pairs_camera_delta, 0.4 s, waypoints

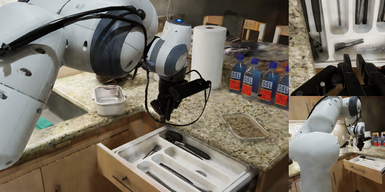R 72 75 1045, -7 83 56, -79 29 -54, 13. Camera 553, 0 -92 -40

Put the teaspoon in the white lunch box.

position x=+67 y=+50 z=-17 rotation rx=-3.6 ry=-5.4 rz=-1.9 grip=-1
